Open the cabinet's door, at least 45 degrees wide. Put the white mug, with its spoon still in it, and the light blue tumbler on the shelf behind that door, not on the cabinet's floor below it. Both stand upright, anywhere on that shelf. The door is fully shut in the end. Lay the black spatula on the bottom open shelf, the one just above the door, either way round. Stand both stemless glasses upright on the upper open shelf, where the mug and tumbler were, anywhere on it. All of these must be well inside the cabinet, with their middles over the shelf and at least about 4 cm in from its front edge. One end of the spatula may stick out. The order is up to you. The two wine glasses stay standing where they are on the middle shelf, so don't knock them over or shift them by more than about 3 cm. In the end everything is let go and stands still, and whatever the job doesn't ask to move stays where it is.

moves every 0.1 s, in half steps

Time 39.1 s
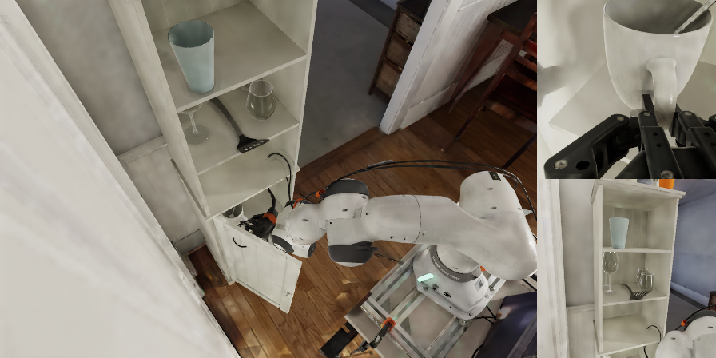C558 R471828407424540551555498583016e550694341

R508558527493506496490
R517558522493506496490
R522556519493506494490
R523550518495506495490e516544510
R525548516495506495490e515540507
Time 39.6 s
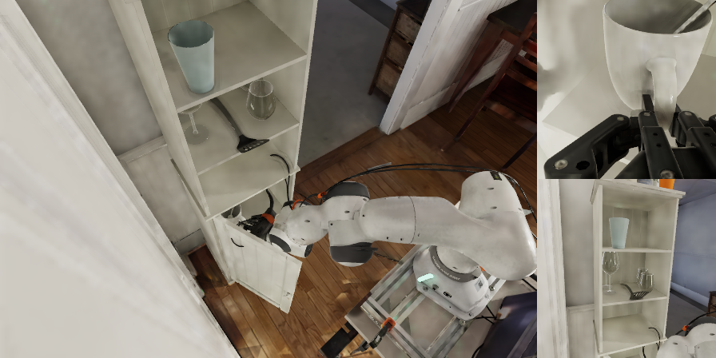C558 R470833408424540551556499583016e552700343

R524546514495506497490
R524546512495504495490
R524540510495504495490
R526534512495504495490
R525528514495504495490
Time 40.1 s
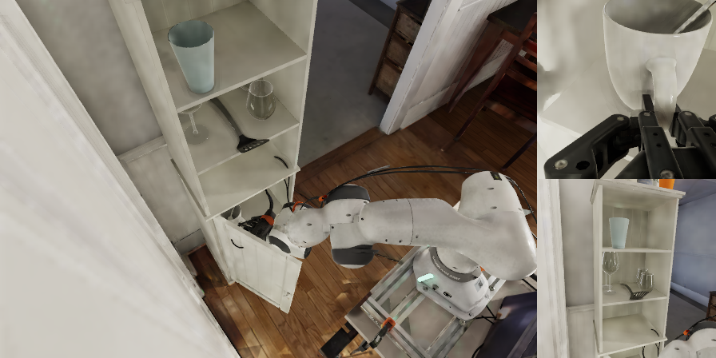C558 R469836408424540551555500583016e553704343

R527526515495506495490
R527524515495506495490
R529524515495506495490
R525522514495504497490
R518514510
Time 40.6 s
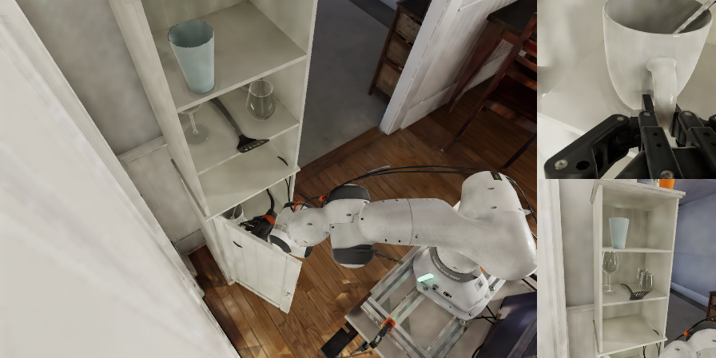C558 R471838410425542552557499582016e554705344

R511510507
R508510500
R505508495
R506508493
R506508493
